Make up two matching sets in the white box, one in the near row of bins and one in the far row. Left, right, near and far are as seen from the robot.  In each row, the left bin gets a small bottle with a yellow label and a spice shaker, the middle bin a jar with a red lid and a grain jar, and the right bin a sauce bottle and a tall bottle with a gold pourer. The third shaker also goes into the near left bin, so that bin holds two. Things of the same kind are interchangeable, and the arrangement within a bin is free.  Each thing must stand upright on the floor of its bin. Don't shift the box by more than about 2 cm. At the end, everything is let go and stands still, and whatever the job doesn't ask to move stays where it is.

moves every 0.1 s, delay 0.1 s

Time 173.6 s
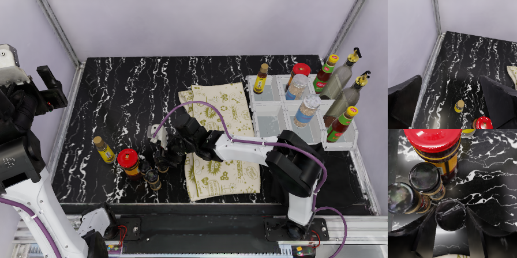C560 R463717346414551501501500600040 L406626352478520596598500522087

R500499499500500500461
R500499499500500500461
R502485502500499501490
R504472504
R510458508
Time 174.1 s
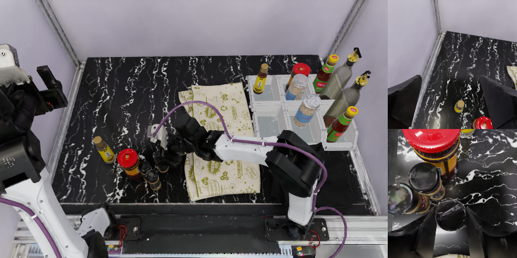C560 R463717346414551502502500600040 L406626352478520596598500522087

R515445511
R526445512501499503490
R534450513502498503490
R535459510502497503490
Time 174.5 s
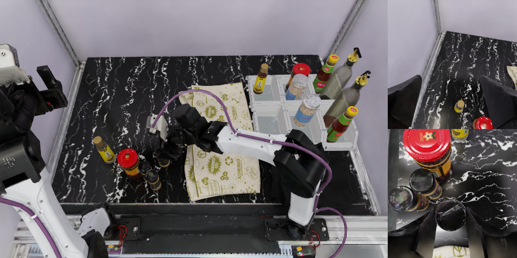C560 R465708350415552503504501600040 L406626352478520596598500522087

R527470504501496502490
R522477501501495502490
R519479499501495502490
R518477500502495503490
